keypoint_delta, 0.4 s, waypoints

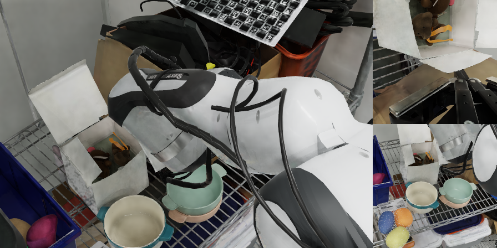R -89 859 753, -47 75 47, -49 -66 57, 0. Camera 1030, 0 76 65, 100 0 0

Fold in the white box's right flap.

R463512475505503502500497507
